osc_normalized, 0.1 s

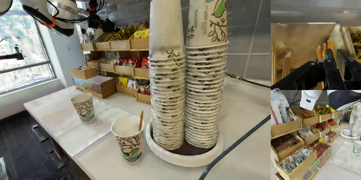R 792 133 364, 75 -51 -42, -41 -86 31, 13. Camera 203 -516 329, 66 64 -39, 65 -75 -12

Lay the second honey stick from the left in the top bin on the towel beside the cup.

[0.000, 0.000, 0.000, 0.000, 0.000, 0.000, 0.74]
